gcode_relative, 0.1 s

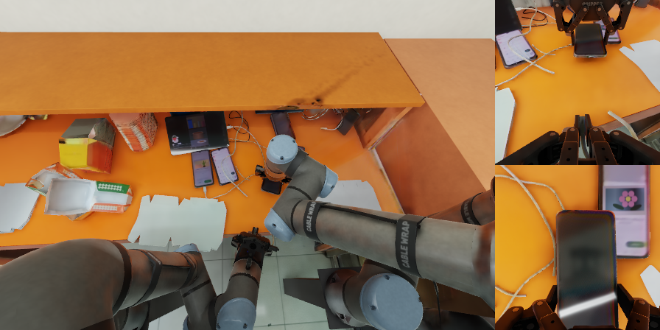R 402 -151 32, 17 -9 -98, -34 -94 3, 78. L 206 -63 42, 70 -22 -67, -31 -95 0, 10. Camera 71 -7 759, 48 -5 -87, -6 -100 3

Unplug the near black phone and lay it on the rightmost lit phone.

T1 G91 G1 X0.3 Y0.5 Z0.1 A0.0 B0.0 C0.0 S64.3
T2 G91 G1 X0.0 Y0.0 Z0.0 A0.0 B0.0 C0.0 S0.2
